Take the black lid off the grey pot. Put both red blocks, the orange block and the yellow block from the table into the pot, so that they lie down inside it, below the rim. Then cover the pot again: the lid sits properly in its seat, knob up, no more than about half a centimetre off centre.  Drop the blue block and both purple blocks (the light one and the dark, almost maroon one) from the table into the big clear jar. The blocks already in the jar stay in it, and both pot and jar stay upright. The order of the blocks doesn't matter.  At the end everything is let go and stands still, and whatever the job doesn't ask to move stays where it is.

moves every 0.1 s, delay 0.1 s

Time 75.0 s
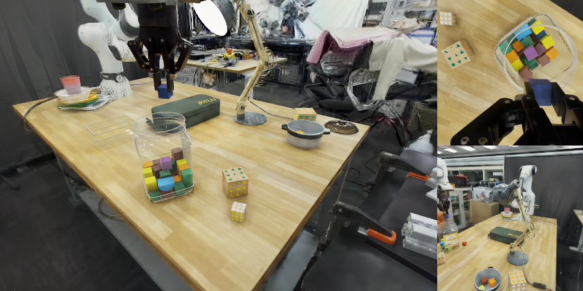C529 R466533373495600498402496521024e573422332

R497545497502503495490
R508554499503502496490
R508550500503502497490
R508544499503502498490
R507526499503502498490
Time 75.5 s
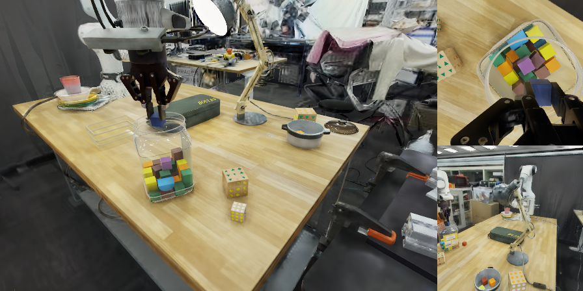C529 R465552372498600498402499522024e564429334

R506510498502502499490
R506499498502502499490
R505494498502502499490
R506493498502502499490
R506493498502502499490
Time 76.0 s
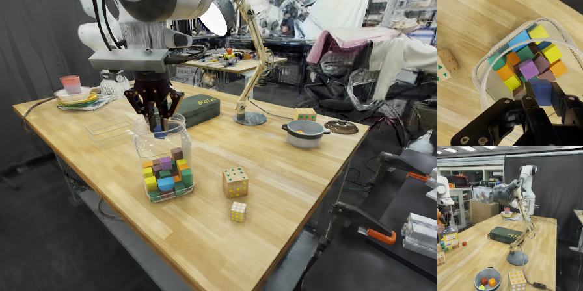C529 R465556372499600498402499522024e562432334

R506494498
R506494498
R506496497
R506498498
R504500499
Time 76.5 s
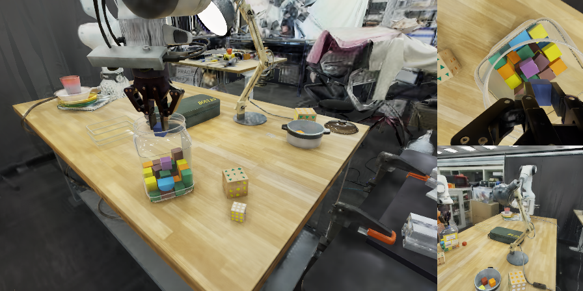C529 R466555372499600500403499523024e563431334

R503501500
hold
hold
hold
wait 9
R498500500500500500518
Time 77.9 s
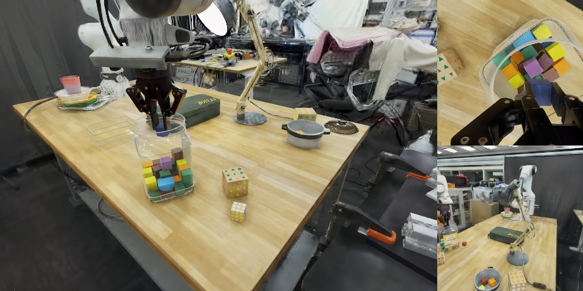C529 R467555372499600500403500524024e563430334

R498500500500500500518
R499500500500500500518
R499500501500500500509
R501493500
R503485499
